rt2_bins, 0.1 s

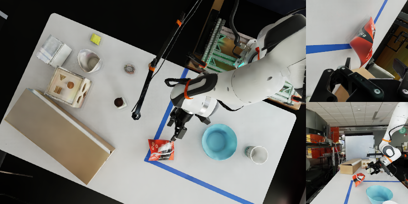R 436 -265 120, 80 -12 -59, 59 38 71, 88. Camera 393 -369 1318, -5 -2 -100, -38 93 0

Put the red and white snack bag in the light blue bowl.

0 128 128 128 128 128 128 1
